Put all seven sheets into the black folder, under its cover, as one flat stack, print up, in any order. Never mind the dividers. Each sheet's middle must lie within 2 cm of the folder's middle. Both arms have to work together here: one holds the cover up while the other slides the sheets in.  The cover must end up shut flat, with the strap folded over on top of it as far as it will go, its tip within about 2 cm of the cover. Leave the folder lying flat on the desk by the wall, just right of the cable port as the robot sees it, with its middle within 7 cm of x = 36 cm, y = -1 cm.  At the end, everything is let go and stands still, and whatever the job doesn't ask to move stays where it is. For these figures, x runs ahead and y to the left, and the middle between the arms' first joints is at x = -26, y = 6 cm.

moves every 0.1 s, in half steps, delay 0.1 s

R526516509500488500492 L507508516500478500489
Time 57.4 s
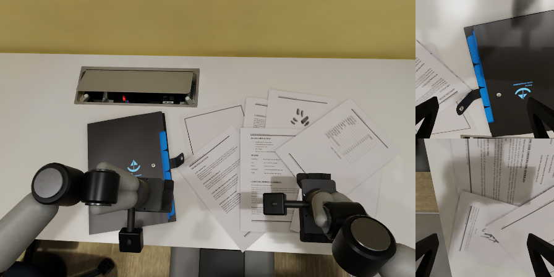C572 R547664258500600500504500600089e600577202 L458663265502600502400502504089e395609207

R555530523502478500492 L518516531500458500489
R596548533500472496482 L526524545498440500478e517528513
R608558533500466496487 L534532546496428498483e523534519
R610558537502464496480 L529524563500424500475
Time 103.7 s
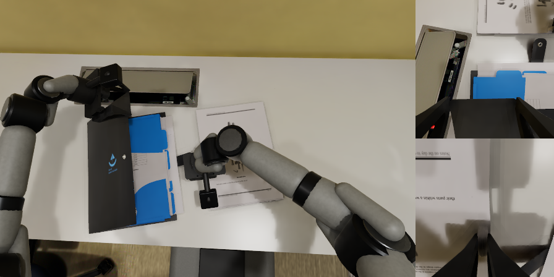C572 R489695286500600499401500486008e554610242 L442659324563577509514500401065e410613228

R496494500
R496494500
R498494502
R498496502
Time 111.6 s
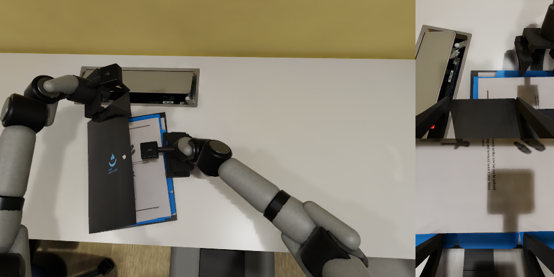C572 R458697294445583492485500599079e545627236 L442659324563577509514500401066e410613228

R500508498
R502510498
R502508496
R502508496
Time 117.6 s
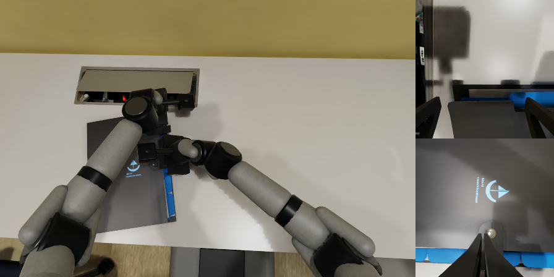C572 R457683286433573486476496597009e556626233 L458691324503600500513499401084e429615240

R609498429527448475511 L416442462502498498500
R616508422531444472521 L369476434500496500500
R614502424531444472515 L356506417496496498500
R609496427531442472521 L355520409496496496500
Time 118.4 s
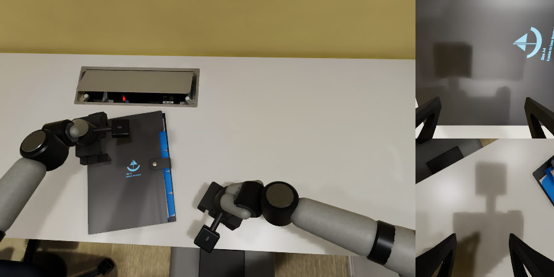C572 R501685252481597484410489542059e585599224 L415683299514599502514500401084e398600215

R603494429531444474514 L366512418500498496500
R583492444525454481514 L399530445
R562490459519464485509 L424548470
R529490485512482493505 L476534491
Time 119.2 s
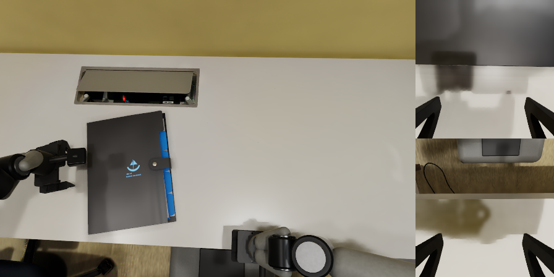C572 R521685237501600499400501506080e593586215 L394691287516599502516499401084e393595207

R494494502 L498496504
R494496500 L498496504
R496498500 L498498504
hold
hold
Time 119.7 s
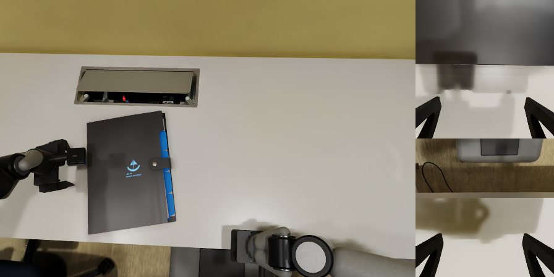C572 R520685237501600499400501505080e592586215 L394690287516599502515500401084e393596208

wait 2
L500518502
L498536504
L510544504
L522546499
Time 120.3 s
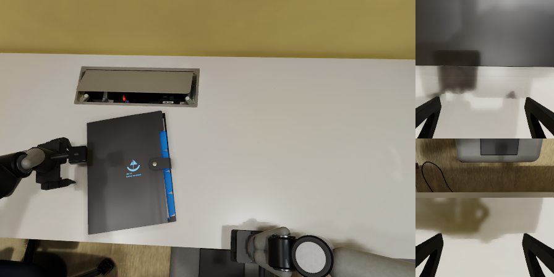C572 R520685237501600499400501505080e592586215 L394694289515599503514501401084e394599208

L538532498
L544518498
L560508499498502500500
L572506500
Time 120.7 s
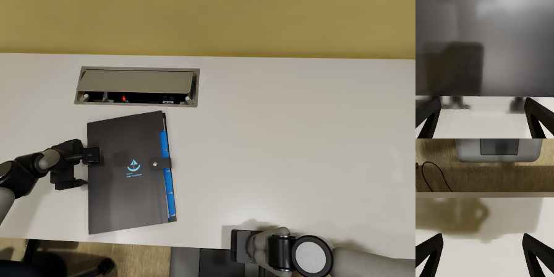C572 R520685237501600499400501505080e592586215 L402698289515599502514500401084e395603210

L592502504500506500500
L600500505500506500500
L608500507500506498500
L604502507500506498500
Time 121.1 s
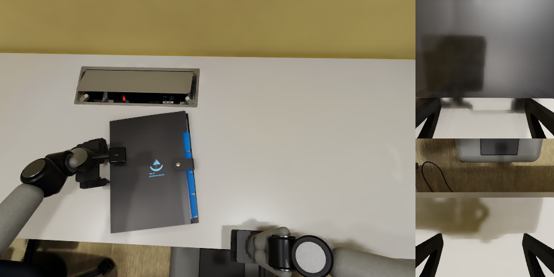C572 R520685237501600499400501505080e592586215 L421698291515599502511500401084e397606212

L606502505500508498500
L610500503500508498500
L614498502498506498500
L614498504498506498500
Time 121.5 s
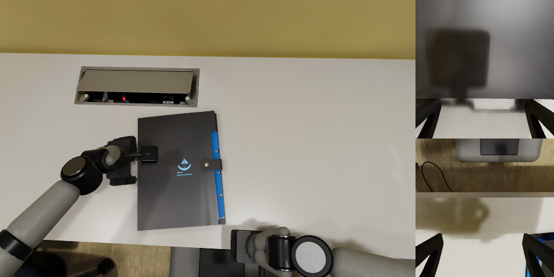C572 R520685237501600499400501505080e592586215 L442699292515599501506500400084e402612216

L612498507500508498500
L614498504500508498500
L612498505498506498500e552542532
L612498505498506498500e556540533
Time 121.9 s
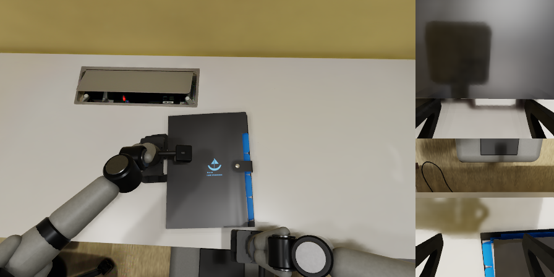C572 R520685237501600499400501505080e592586215 L464698293515599501500501400084e411619223

L608502503498506498500
L610502499498506498500
L590500502498504500500
L572498502498504500500
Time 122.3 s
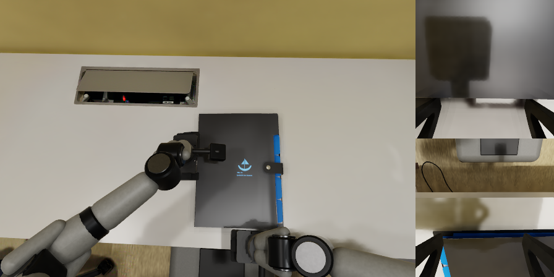C572 R520685237501600499400501505080e592586215 L485699294516599500496500400085e422625229

L534500500
L510500498
L496504494
L494504494
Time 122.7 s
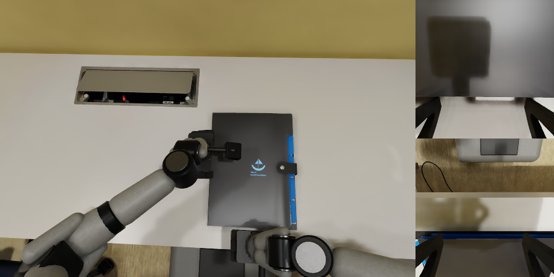C572 R520685237501600499400501505080e592586215 L490698295516599500495501400085e426626231

L494506494
L494504494
L496504496
L498502498
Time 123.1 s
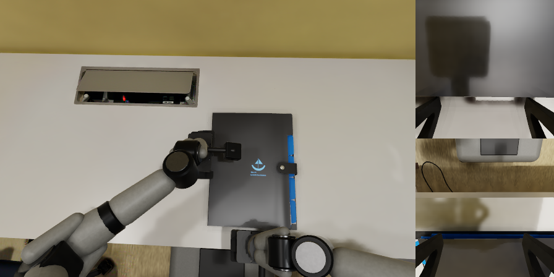C572 R520685237501600499400501505080e592586215 L490698294516599499495500400085e426626231

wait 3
R500524506 L484484501
R501548512 L470466501
R505570520 L446442495
R505576526 L429430491
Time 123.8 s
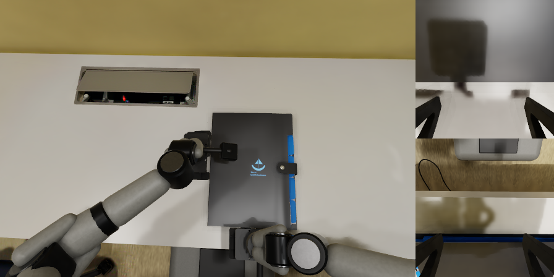C572 R520692240500600500400500504080e591590217 L485693293516599498495499400085e420622229

R502546544 L413426482
R501520554 L408430470
R502504576 L408432464
R506504586 L408432464
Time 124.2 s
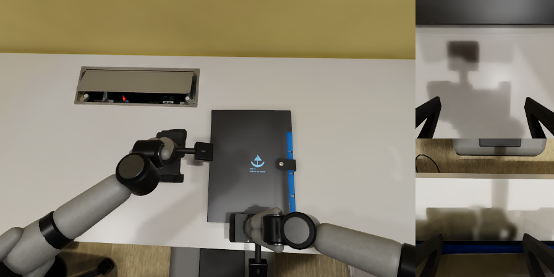C572 R520698251500600499400500504080e587596222 L468677289516599500496500400085e407610223

R506502588 L424448470
R506500588 L441464471
R504500588 L471486481
R504500590 L492496492
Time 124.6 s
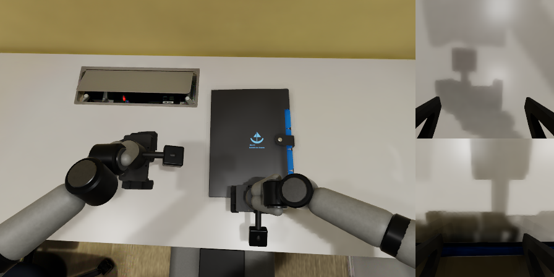C572 R522698269501600499400501504080e581598229 L455668283514599499496499400085e398599216

R502500588 L504502500
R500502586 L506502500
R499504568 L506502500e500486502
R499504552 L506502500e500482502
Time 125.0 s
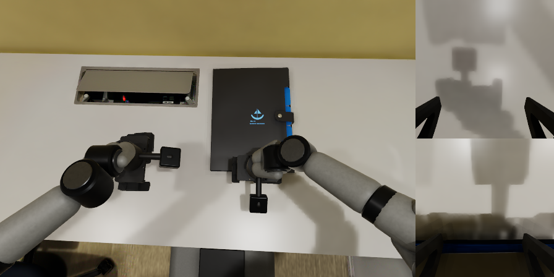C572 R523697287500600500400500504080e574600234 L456669283515599498496499400085e398598215

R499508520 L500496504
R500508504 L500492508
R501494478
R502480460
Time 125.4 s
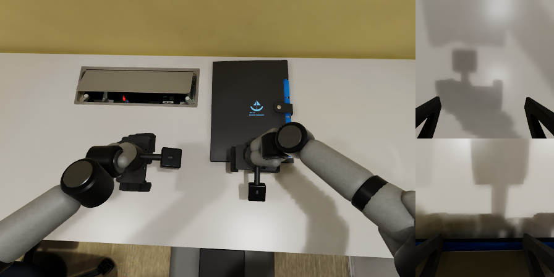C572 R521697290499600500400499504080e573600235 L456668284515599499496500400085e398597215

R503450442
R509424441
R511408443
R511406441 Le500484502
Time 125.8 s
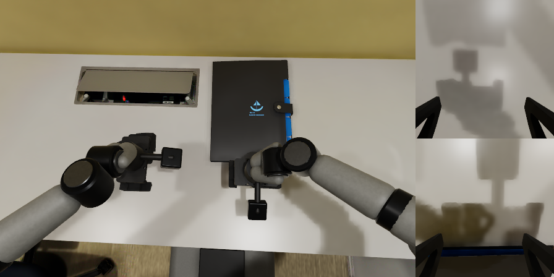C572 R520684276498600499400498503080e580591230 L456668283515599499496500400085e398596215

R512424449 Le502482502
R510442461 L498496504
R511472481 L500496504
R508492494
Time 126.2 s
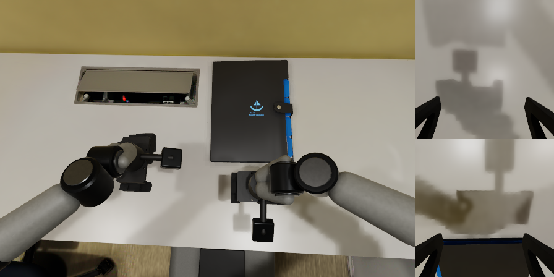C572 R521672268499600500400499503080e586582225 L456668283515599499496499400085e398595216

R506500498
R506502498
R504502500
R504500500 L500504498
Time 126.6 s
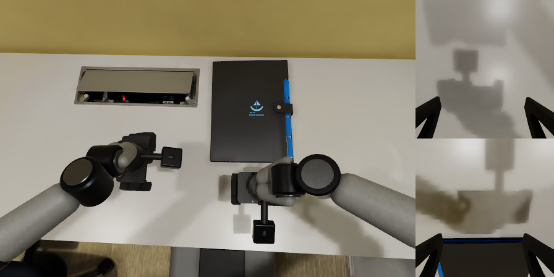C572 R521672268499600500400499504080e586581224 L456668283515599499496500400085e398594216

hold
hold
hold
hold
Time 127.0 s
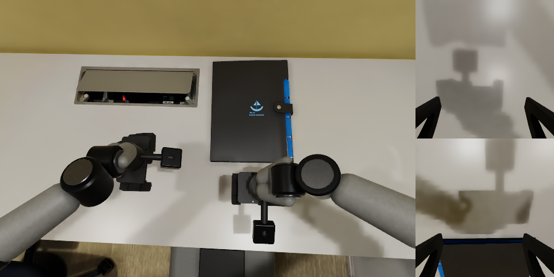C572 R521672268500600500400500504080e586581224 L456668283515599499496500400085e398594216

hold
hold
hold
hold
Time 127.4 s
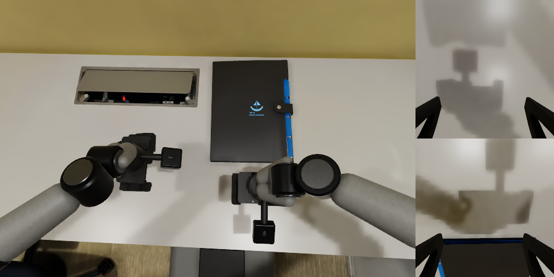C572 R521672268500600500400500504080e586581224 L456669283515599499496500400085e398594216

hold
hold
hold
hold
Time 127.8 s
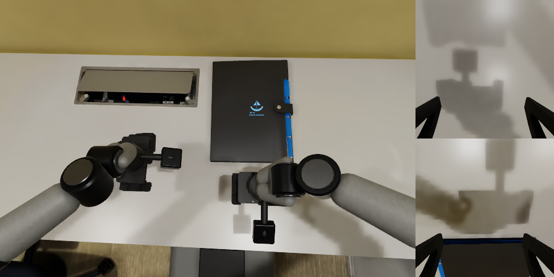C572 R521672268500600500400500504080e586581224 L456669283515599499496500400085e398594216

hold
hold
hold
hold
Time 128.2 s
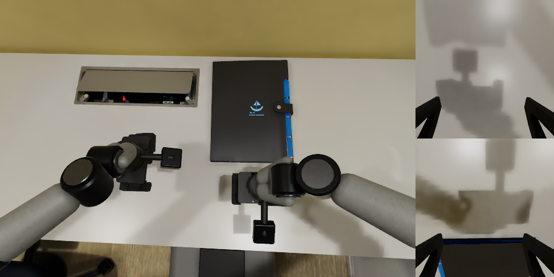C572 R521672268500600500400500504080e586581224 L456669283515599499496500400085e398594216

done
